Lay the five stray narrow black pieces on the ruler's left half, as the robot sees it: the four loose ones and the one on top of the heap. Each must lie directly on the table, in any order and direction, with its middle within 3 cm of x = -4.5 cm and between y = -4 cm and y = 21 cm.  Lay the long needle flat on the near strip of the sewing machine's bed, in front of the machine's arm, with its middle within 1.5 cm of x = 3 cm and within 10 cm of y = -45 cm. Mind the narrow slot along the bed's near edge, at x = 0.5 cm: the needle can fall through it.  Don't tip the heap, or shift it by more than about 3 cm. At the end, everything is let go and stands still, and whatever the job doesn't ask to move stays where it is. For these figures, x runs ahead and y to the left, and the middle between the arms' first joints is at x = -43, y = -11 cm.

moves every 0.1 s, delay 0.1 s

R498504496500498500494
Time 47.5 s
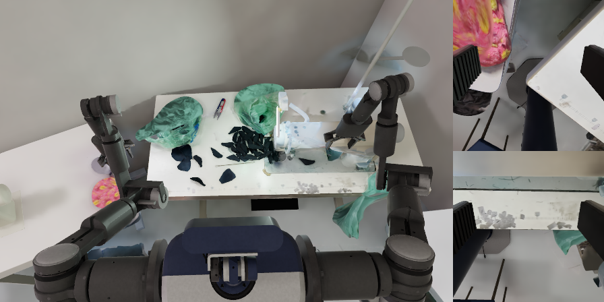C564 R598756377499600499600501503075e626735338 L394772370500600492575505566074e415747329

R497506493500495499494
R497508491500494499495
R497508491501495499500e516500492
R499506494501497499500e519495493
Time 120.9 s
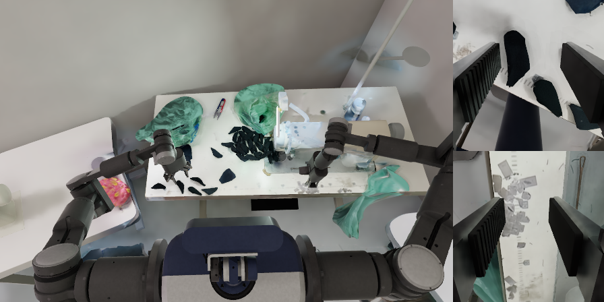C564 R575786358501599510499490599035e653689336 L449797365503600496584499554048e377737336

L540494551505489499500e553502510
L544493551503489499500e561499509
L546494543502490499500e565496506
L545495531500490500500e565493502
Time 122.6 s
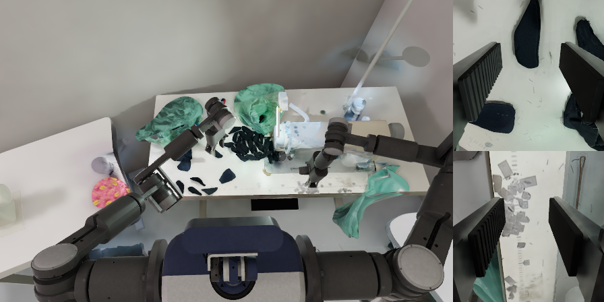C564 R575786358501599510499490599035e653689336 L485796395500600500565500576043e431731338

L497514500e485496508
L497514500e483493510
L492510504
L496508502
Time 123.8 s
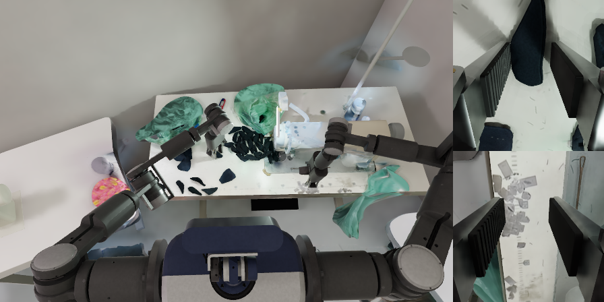C564 R575786358501599510499490599035e653689336 L485805394501600499565500576032e425730341

hold
L499501501500500501494
L499501500500500501495
L500501500501500500494
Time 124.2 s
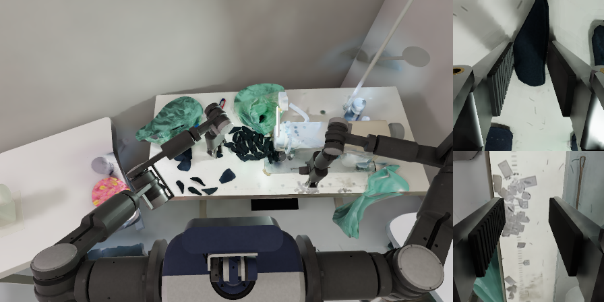C564 R575786358501599510499490599035e653689336 L485805395501600499566500576027e425730341

L496501502501499500495e493499503
L498501499e496498503
L497501501
L499500500500500501507
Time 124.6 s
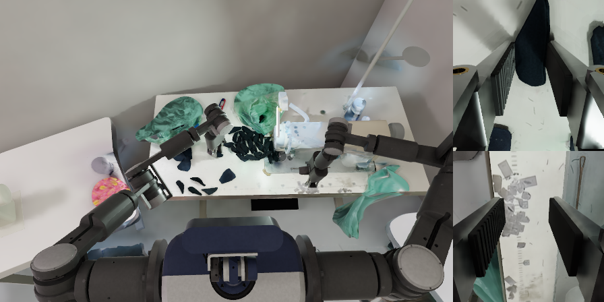C564 R575786358501599510499490599035e653689336 L485805395501600500565500576025e424729341

L499498500
L499492500
L500488500
L501486501
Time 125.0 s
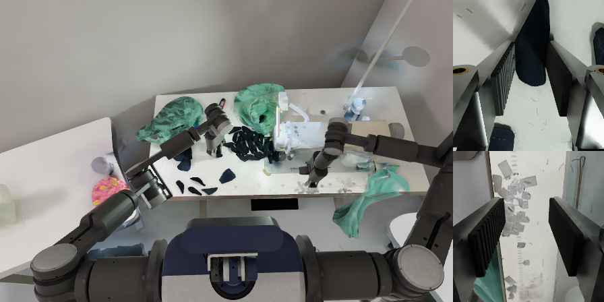C564 R575786358501599510499490599035e653689336 L484804394500600499565501576025e424729342

L500485501
L500488501
L501494501
hold
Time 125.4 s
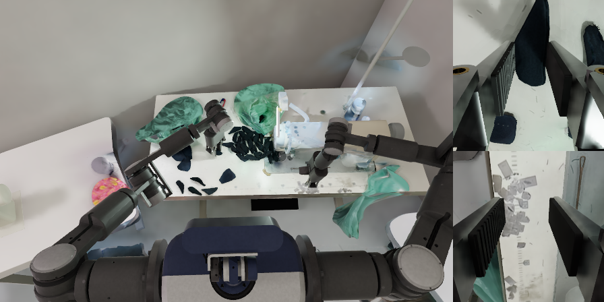C564 R575786358501599510499490599035e653689336 L484799395500600500566500576025e424727343

hold
hold
L498500498500501500500e498504499
L494501490499505500500e496512495
L488503481499510501500e494524488
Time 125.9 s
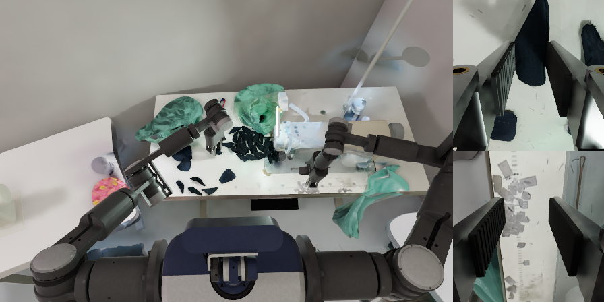C564 R575786358501599510499490599035e653689336 L484798394500600500567500574025e424729342

L480505473499512502500e492534482
L472505467498512502500e491541475
L464504464498512503500e490544469
L457504460498510502500e489545465
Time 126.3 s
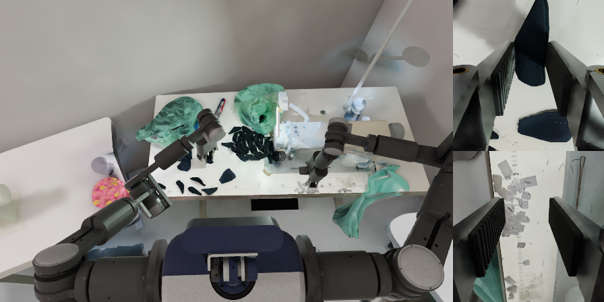C564 R575786358501599510499490599035e653689336 L473798383495600499580504560025e420742334

L450504457497508502500e488544461
L446504455497505503500e489540459
L448503455496502502500e490534461
L453503458496501501500e491528465
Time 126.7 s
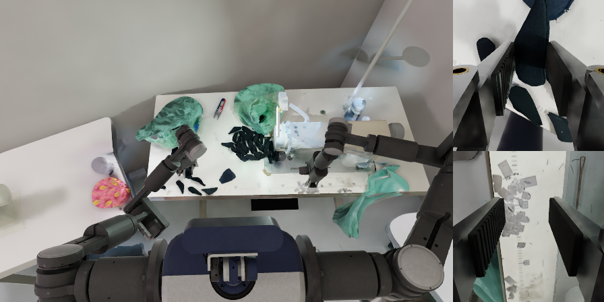C564 R575786358501599510499490599035e653689336 L451798365490599497585510551024e416759319

L464503466497500501500e493520472
L479503478e496512483
L493502491e499504493
L499501497
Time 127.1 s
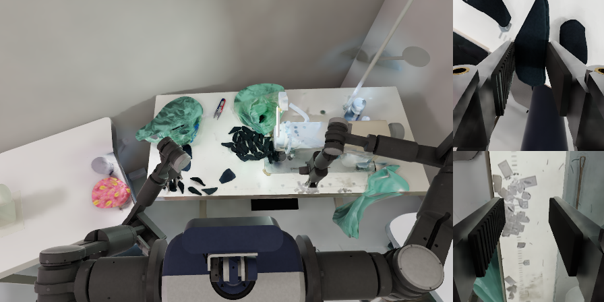C564 R575786358501599510499490599035e653689336 L438798354489599493586513550024e414766309

hold
hold
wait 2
L500505500
L500509499
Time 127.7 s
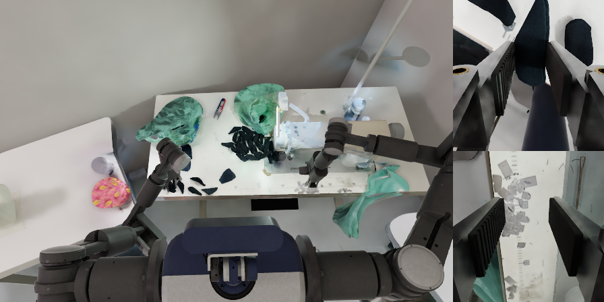C564 R575786358501599510499490599035e653689336 L437799353489599493585513550024e414767308

L500510498
L499509498e489501501
L499505499e488499504
L498504501
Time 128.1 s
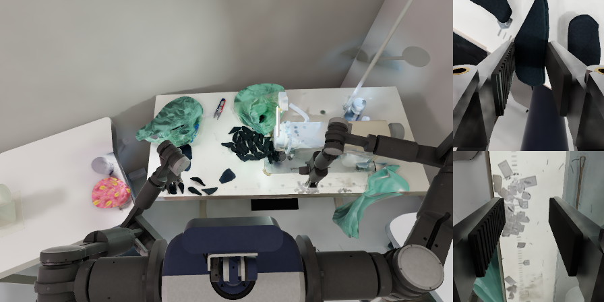C564 R575786358501599510499490599035e653689336 L437802352489599492585513551024e412768307

L499505501
L500503500500500501514
L500500500499500501511
L500500500499500500507
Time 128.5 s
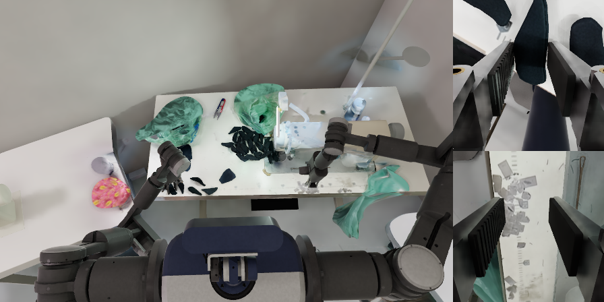C564 R575786358501599510499490599035e653689336 L437804353488599493585514550030e410768307

hold
hold
hold
L500494500
L500489500
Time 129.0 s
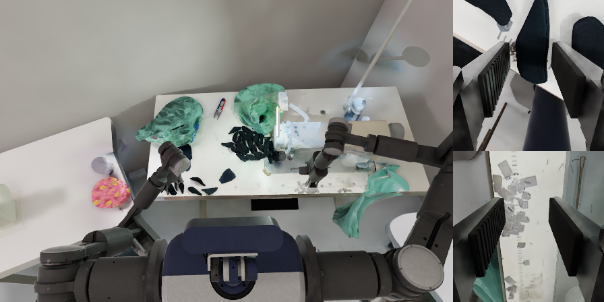C564 R575786358501599510499490599035e653689336 L437804352488599492585515550034e410768307

L501486501501500500516e501495507
L501486501501500500516e512497502
L500490501500500500511
L503496499
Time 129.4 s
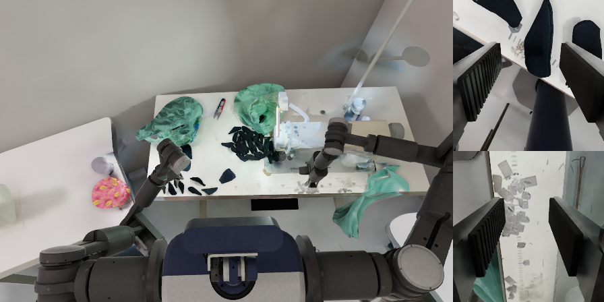C564 R575786358501599510499490599035e653689336 L436799353487599493585515550047e412766309

hold
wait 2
L492493513501500498500e496496507
L476475540503500493500e480484527
L465457558506499490500e466472541
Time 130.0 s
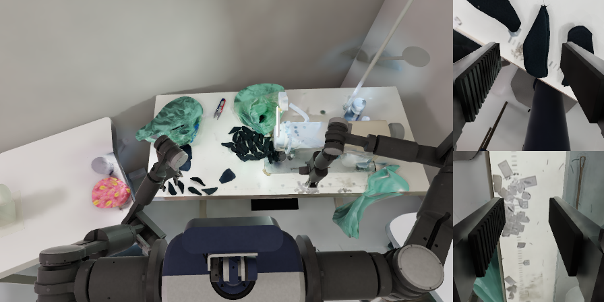C564 R575786358501599510499490599035e653689336 L435795356491599493586511550048e412765311

L468458550507498492500e469474535
L483479524504499497500e485487516
L495495506
hold
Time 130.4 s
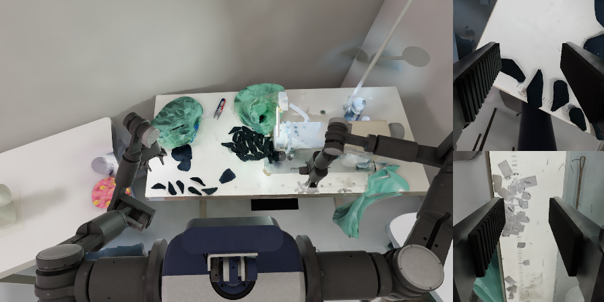C564 R575786358501599510499490599035e653689336 L424784371500600499586501552048e402757322

hold
hold
hold
hold
